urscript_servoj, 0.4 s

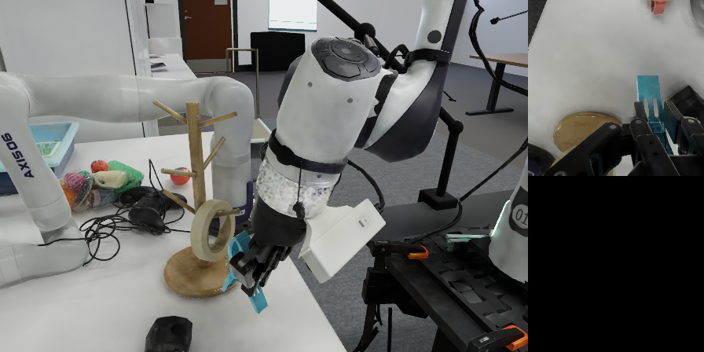R joints -46 17 40 -144 -73 155 114, 477 -44 134, 19 -27 -94, 82 57 0, 22. Camera 590 394 503, -25 -88 -41, -96 28 0
servoj([-0.8093, 0.2940, 0.6996, -2.5064, -1.2666, 2.6975, 1.9902])
rq_move(190)

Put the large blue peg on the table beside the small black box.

servoj([-0.6916, 0.5225, 0.5930, -2.3604, -1.4684, 2.6149, 2.1925])
rq_move(254)
